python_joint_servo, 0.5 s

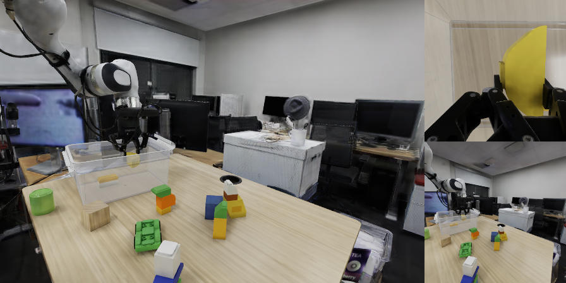R joints 11 13 0 -119 -12 126 -55, 545 74 109, -8 -20 -98, -97 26 3, 44. Camera 135 -585 356, 79 57 -23, 59 -80 5
arm.servo_j([0.194, 0.227, 0.006, -2.075, -0.213, 2.195, -0.963])
arm.gripper.move(0.044)

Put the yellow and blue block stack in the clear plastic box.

arm.servo_j([0.195, 0.388, -0.008, -2.097, -0.257, 2.398, -0.904])
arm.gripper.move(0.004)
